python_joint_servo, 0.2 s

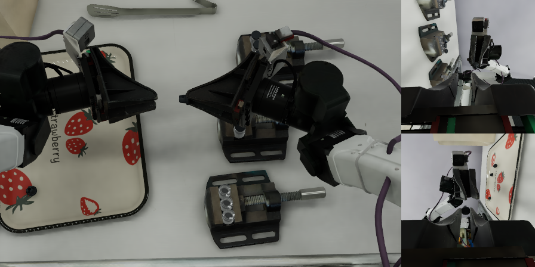R joints 25 97 41 50 -40 83, 324 -1 188, 42 90 -9, 1 -11 -99, 17. L joints -11 97 43 38 61 -73, 329 76 168, 30 -94 -14, 2 -14 99, 25. Camera -5 5 857, 37 -2 -93, -1 -100 2
right.servo_j([0.442, 1.695, 0.724, 0.865, -0.691, 1.440])
right.gripper.move(0.017)
left.servo_j([-0.187, 1.700, 0.742, 0.659, 1.057, -1.275])
left.gripper.move(0.025)

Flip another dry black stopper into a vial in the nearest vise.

right.servo_j([0.460, 1.545, 0.786, 0.352, -0.634, 1.129])
right.gripper.move(0.000)
left.servo_j([-0.098, 1.530, 0.853, -0.039, 1.022, -0.759])
